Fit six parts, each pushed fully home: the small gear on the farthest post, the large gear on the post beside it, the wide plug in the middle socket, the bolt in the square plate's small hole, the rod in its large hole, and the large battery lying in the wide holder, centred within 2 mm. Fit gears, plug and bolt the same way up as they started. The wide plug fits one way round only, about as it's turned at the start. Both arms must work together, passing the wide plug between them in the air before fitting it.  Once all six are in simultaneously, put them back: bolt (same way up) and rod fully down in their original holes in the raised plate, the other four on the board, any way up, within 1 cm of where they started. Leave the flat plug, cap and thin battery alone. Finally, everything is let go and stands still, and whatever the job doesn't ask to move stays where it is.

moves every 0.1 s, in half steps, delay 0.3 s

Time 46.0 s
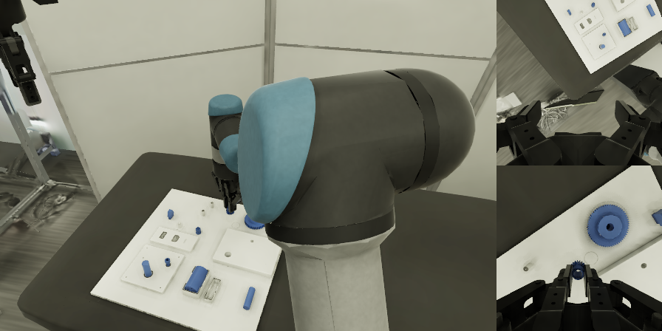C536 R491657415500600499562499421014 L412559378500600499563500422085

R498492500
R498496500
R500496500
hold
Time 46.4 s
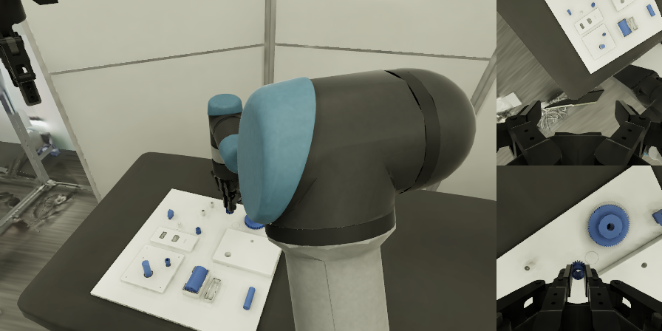C536 R491656415500600500562499421014 L412559378500600499563500422085

hold
hold
hold
R485504519500506500490
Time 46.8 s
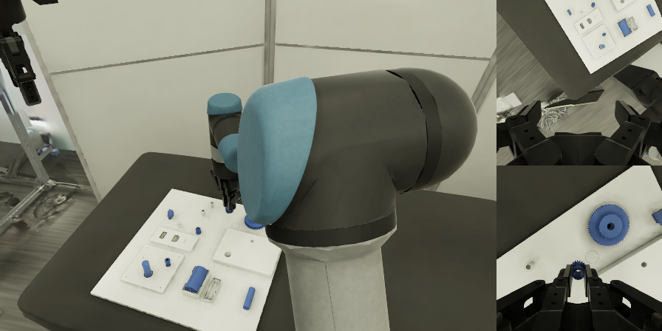C536 R491656415500600500562500421014 L412559378500600499563500422085

R449512559500520500490
R413522591498530500490
R417526580498528500490
R456522539498514500490
R487514508
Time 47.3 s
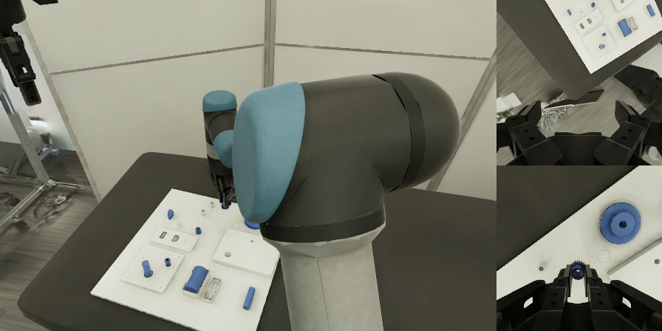C536 R486656422500600500556500417014 L412559378500600499563500422085

R500508498
R500508498
R500508500
R500508500
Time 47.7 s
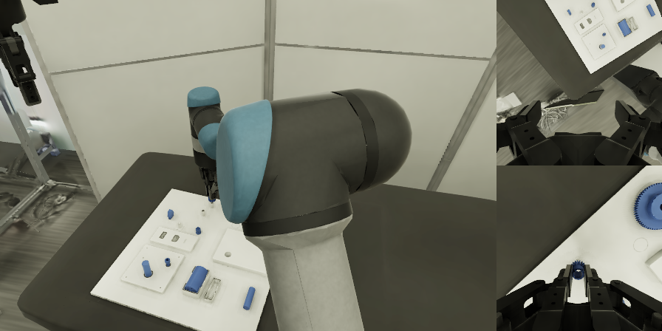C536 R478658429500600500548500412014 L412559378500600499563500422085

R500506500
R500504498
hold
hold
hold
